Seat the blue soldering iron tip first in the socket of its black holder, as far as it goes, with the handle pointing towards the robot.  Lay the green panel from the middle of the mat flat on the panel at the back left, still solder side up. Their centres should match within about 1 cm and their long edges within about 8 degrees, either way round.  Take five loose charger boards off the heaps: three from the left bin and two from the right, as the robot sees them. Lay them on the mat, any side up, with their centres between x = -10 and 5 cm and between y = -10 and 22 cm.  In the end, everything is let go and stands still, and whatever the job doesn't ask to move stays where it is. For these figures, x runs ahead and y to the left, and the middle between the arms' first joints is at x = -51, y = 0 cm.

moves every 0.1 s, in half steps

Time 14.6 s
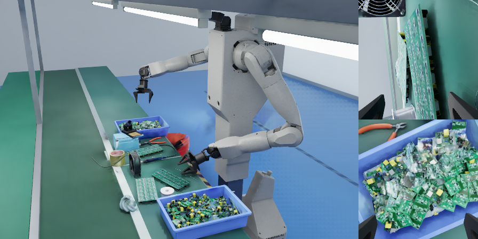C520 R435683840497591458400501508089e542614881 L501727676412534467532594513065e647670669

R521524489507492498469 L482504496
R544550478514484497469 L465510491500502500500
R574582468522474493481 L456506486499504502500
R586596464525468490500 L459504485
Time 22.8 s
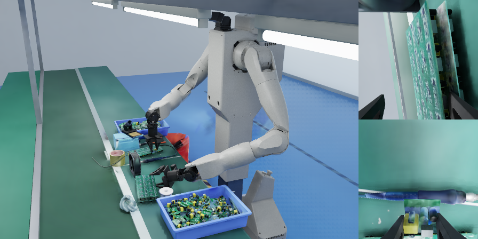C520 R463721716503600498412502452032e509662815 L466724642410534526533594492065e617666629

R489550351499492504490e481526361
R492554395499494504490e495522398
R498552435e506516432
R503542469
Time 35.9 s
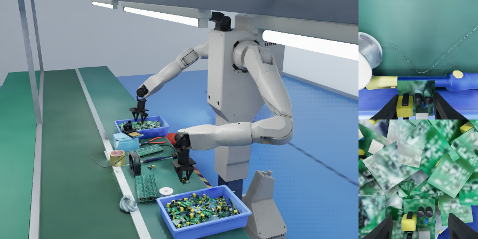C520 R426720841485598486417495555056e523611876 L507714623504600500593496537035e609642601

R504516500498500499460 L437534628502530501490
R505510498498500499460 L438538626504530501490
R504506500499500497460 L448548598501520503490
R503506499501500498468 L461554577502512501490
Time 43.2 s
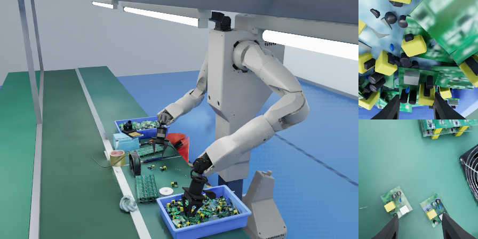C520 R470717698485581443401485504044e535671821 L511719561470593479550497413034e620612585

R454502607449638505500e825558423 L508508495498498499466
R450512622447650506500e844548385 L508508495498498499466
R449520632447650504500e835534362 L510488497
R449526643448652502500e821520342 L511466498
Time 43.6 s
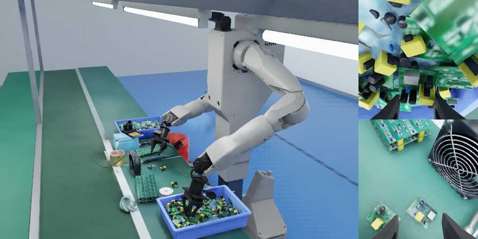C520 R465715699463570438409486539044e558677814 L512718560471593478550495414034e620611585

R459534645453640500500e787506342 L510458497
R466540643460630498500e750496350 L501454492
R475542636467614496500e710488367 L496464494
R485540620474596495500e668484388 L494468498
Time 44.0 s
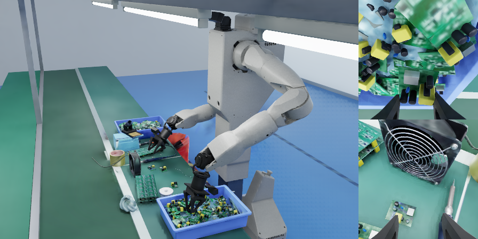C520 R459716709439559448432493573044e580679801 L514712559471593477551494414034e622607583

R499536596481572493500e623484416 L496480499
R508530565488546493500e583486443 L496488499
R514518526493520495500e540492472 L496492499
R508504501 L496492499
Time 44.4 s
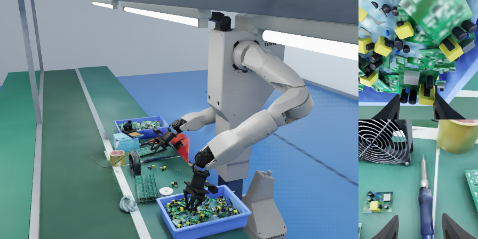C520 R461721718429559461453501588044e594677792 L514711559471593477550495414034e623606583

R496494500 L496492499
R495496502 L496492499
R495496502 L497494497
R497498503 L498496499
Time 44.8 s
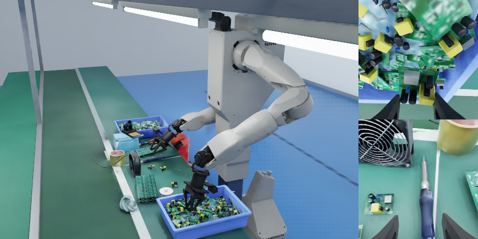C520 R461720718429558461453501588044e594677792 L513710559471593477551495414034e623606583

R497498503
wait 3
R487526500 L496498533
R475554499502496501500 L491494565503496499490
R471566498 L483494609508494501490
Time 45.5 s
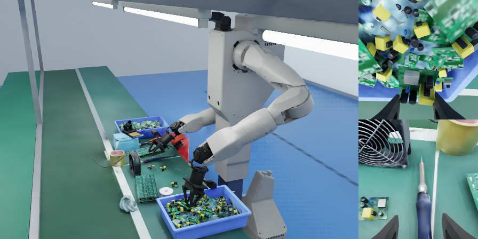C520 R457726718428558461452500588044e591678791 L512708566473593477553495415034e622606583

R472562500 L480496633508494501490
R480546497 L481500649510496502490
R488536491e473506505 L480502651510496502490
R498530495e481504510 L478504645508494501490
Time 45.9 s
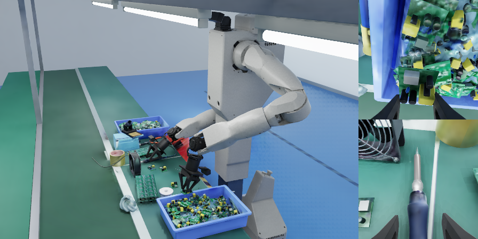C520 R453733718428557461452500588044e586679791 L509707589473594479557498418034e621610584

R500526500 L473508646508494501490
R502516501501498498460 L466516648511496500490e467588532
R503508499501498498460 L464522649511496500490e461600543
R501502498500498500470 L464532647511496500490
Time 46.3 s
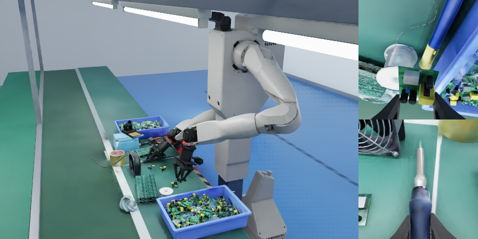C520 R453736718429558460451500587020e584680792 L502708617474595482561501421034e614626590

R501502498500500500480 L479528601506498500490
R503504499500500500480 L475526595506498500490
R503504499500500500480 L482516553
R503502499 L469520576504498501490
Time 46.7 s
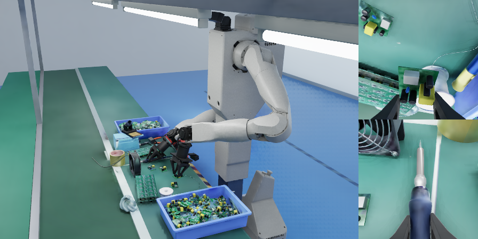C520 R453736718429558460451500587020e584680792 L498712634475596485563504422034e607638597

L479516563
L471520583504498501490
L480516561
R504478501 L470522581504498501490
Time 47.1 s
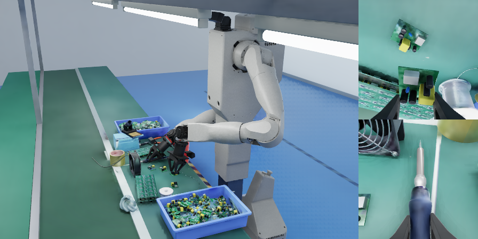C520 R453736718429558460451500587020e584679792 L494716647476596486564505423034e601646604

R506454502 L464530597506496502490
R506440502 L464548597
R504442501 L474560586
R506458502 L486556548e484540548
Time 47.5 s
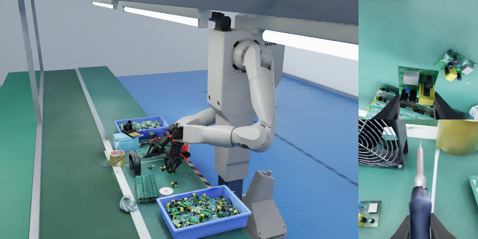C520 R454727718429558460451500587020e586679793 L488724663475596488564507424034e594656613

R505466504 L493548525e493530536
R503474503 L497538518
R503476503 L500534517
R501484503 L500528511
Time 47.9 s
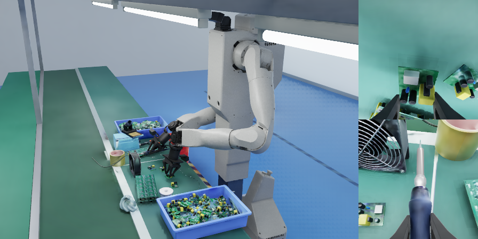C520 R455722718429558460451501587020e587679794 L487731665475596487565507424034e593659617

R499492502 L501526509
L504518506500500500514
L504510506500500500512
L504506506500500500512
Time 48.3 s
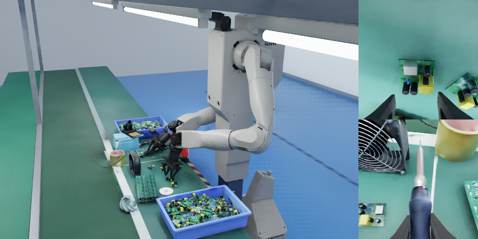C520 R455722718429557460451501587020e587679794 L487733665475596487565507424043e593660618

L502506505
L502506505
L502504505
hold
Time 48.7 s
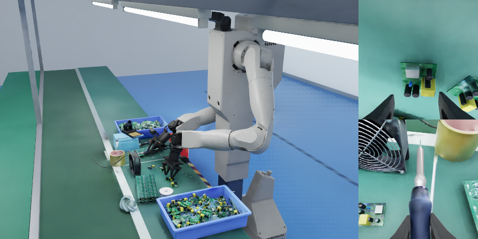C520 R455722718429558460451500587020e587679794 L487733666475596488565507424045e593660619

hold
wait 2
R497476525485498490490 L501464498
R493454547467496479490 L501426496
R483426579454498474490 L514414463502506501500
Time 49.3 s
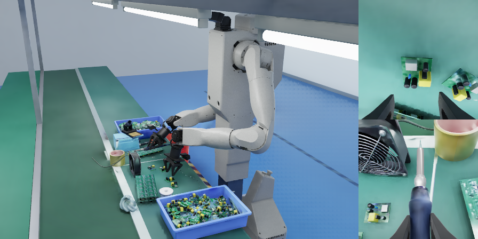C520 R454716724436557449451520585020e588678797 L489726666476596489564507424045e594658616

R489452553471500485490 L510440450499506502500
R494446551466498483490 L526452420496506499500
R506468519471494485490 L526468441499506497500
R489452558466498481490 L533470433501508498500
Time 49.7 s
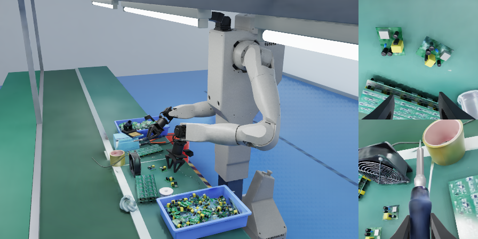C520 R453706734444552435454545576020e587678801 L492717655475596490561507421045e599649607

R494466532477498487490 L528480438500508500500
R487446553466500483490e482498532 L541484419499510497500
R497464526475498486490e484496537 L534484432499508497500
R489452552468496484490 L540480417499508497500
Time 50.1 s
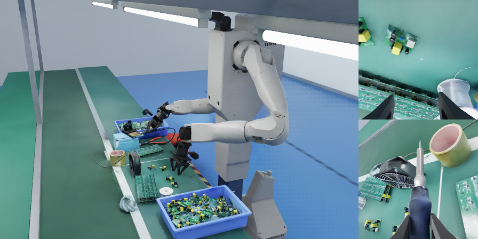C520 R452697742450543425459565564020e585677806 L498714642474596492555508417045e607639598

R492470540481498489490 L530482432501508498500
R489454547470498484490e479496535 L541480419499510497500
R497470520477496487490e481492544 L534484432499508497500
R490458543473496486490 L540480415499508497500
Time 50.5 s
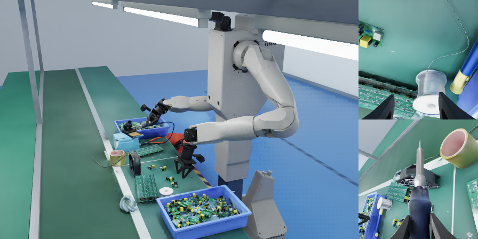C520 R451689749456533417465579550020e582677812 L504711629474596494550508414045e614628591

R491478535485500490490 L531482433501508498500
R492464540473500486490e482484559 L540478415499510497500
R498478516479498488490e484478573 L533482429499508497500e535446481
R491458546472496483490e474470597 L544478412497514497500e540430479
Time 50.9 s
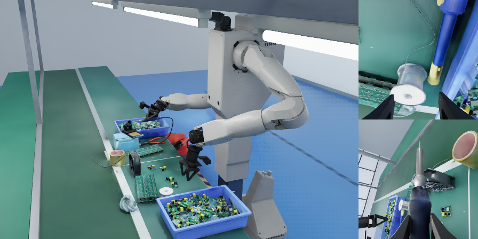C520 R449682754459522412472589535020e579674820 L510707617474596498543510410045e621616587

R485448574467498479490 L552476402499522497500
R486436578456496475490 L560486401498522493500
R487436574453496472490e470438621 L553492398496518494500
R486442572455504466490e484442601 L533506435499514497500
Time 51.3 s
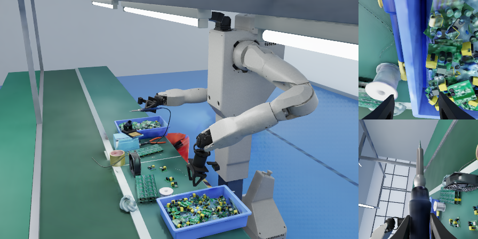C520 R447671766462504408485598511020e574668836 L517705601475597502531510405045e627603584

R484438573452510463490e498444587 L524518458499508497500
R483464539468534460490e534460553 L518522481501506498500
R484492503486554458490e565488503 L514518486
R499512468500560460490 L507508492
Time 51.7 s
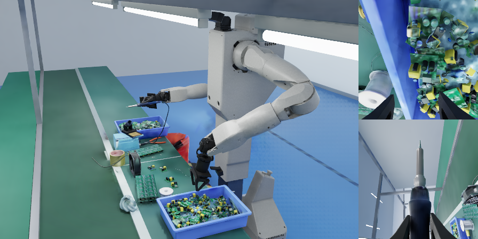C520 R442665773438503421512599495020e579662844 L521708596476597503525510404045e628601583

R506516451499560463490 L502502494
R500514453500560466490e569562355
R494506459501562468490e552566332
R487508461504570465490e534564316
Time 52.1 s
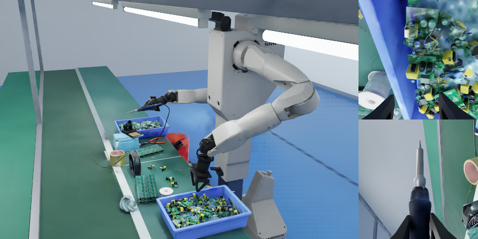C520 R442670767418520447529595491020e590669826 L521708596476597503526510404045e628601583

R490510447503580458490e516562303
R493510440502586454490e492556298
R491506439502590454490e465550303
R491500445500580460490e444540334
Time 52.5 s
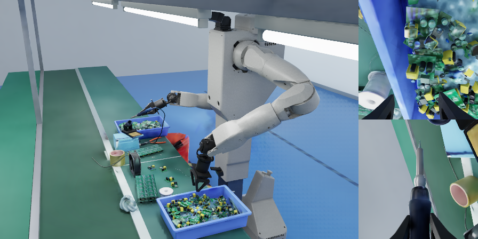C520 R441676760411544485546587483020e589677802 L521708596476597503526510404045e628601583

R488494453499570468490e434530356
R480496473497548480490e443518400
R473506492496524492490e462510441
R476512512498508499490
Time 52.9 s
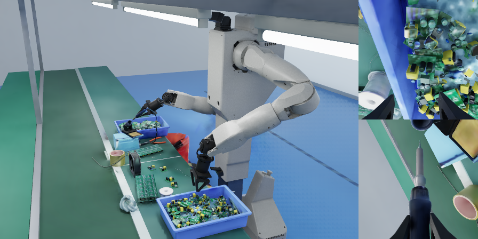C520 R438676755416554507550581469020e581680785 L521708596476597503526510404045e628601583

R487518519
R493508506
hold
hold
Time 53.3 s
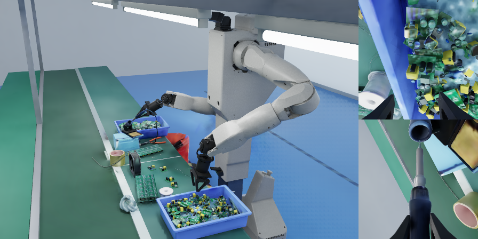C520 R436678759417555509550581469020e581680785 L521708596476597503526510404045e628601583

R500500496
R500500496
hold
R493508506 L497518501488500491500
R486516514501502498490 L495536502476498485500
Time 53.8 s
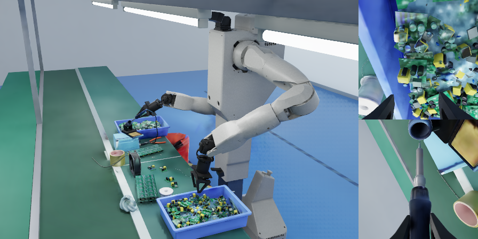C520 R436679759417555509550581468020e581680785 L522710593481598495527501404045e627604584

R484518520 L486540514480498486500
R484516520 L488538521487498489500
R485514518 L491530514494498493500
R487512519 L493526506
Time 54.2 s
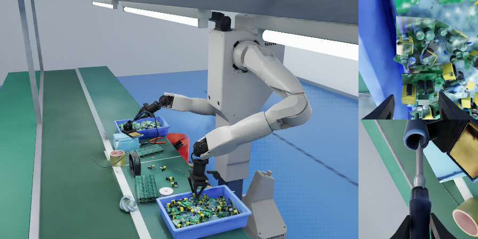C520 R433683761417556509550580468020e579681786 L521717596487598486527490404045e623614586

R487510519 L499520497
R487510517e489500519 L501518498e489498496
R488510515e489500519 L500510500498500499460e489492494
R488508515 L493498497499500502460
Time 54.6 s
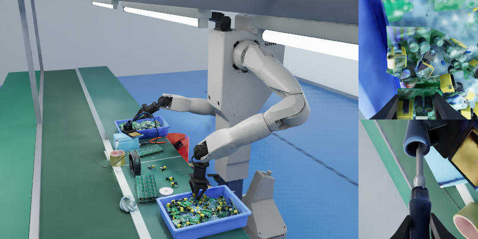C520 R431685764417555509550580469020e578681788 L522720595489598485526488404036e622614586

R491506514 L489496502503500503465
R491506514 L497498501500500500465
R491506514 L499500502500500500465
R491506514
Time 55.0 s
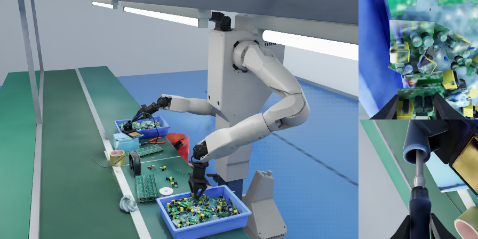C520 R430687766417556509550580468020e577681789 L521720595488598486526489404036e621614586

R495504509 L499478502
R495500507 L499458502
R497498503 L500452496e503462486
R497498503 L495454492e500464487
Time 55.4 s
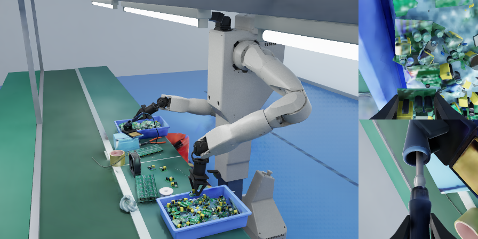C520 R429687766417555509550580468020e577681789 L522715596489598487526490404036e622610585

R499498504e496500511 L493462491
R499500504e498500512 L492468493
R498500506 L499484497
L501492498
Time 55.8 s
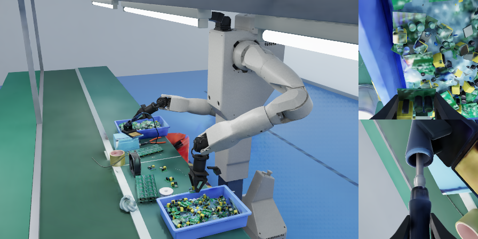C520 R429687767417555510550581469020e576681790 L521711595488598486527490404036e622607584

L498496499
hold
hold
hold
hold
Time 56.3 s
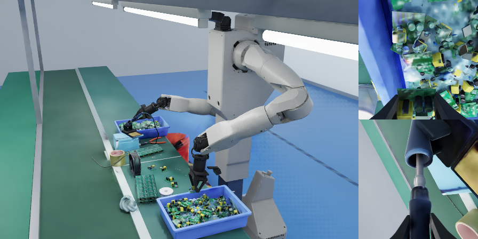C520 R429687767417555510550581468020e576681790 L521710595488598486527489404035e622607584

hold
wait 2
R499502504 L483496528500498500490
R495504507 L466490556501496498490
R495506509 L439492601506494500490
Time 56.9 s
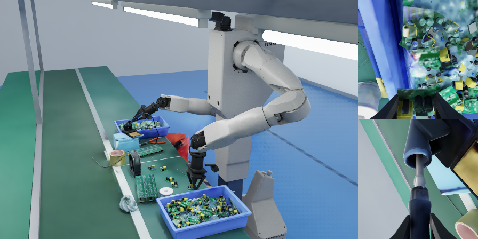C520 R429688767417555510550580468020e576681790 L518709600490598484530487405035e619611585

R491506512 L425496626508492501490
R491506512 L424508636509488499490
R489506511 L427518639511484500490
R490504509 L429526638510480497490
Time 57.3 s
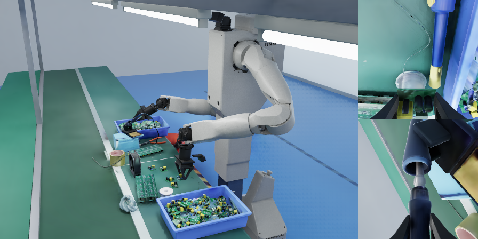C520 R427689769417555510550580468020e576681791 L505709623492599487538491408035e606627590

R489504511 L430534642512478496490e404594556
R489506511 L432536641510478495490e404590562
R493504508 L449526607508484496490e428566550
R493504506 L445524614510484497490e426570562
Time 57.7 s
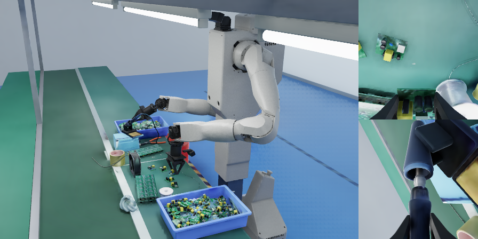C520 R426690770417555510550581468020e575681791 L496714641496600491548494412035e594639598

R492506510 L439528623510480495490
R489506513e491500512 L438534633510478495490
R489506511 L434536642510478495490e411568591
R489506511 L435540646510478495490e409562596
